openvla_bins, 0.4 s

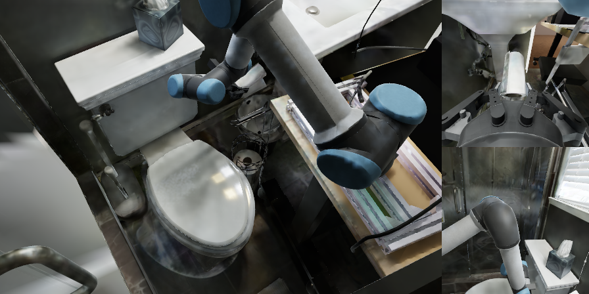R 73 -237 1206, 76 -15 64, 53 72 -46, 55. Camera 1162, 0 -55 -84

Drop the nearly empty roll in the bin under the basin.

160 97 152 140 143 116 46
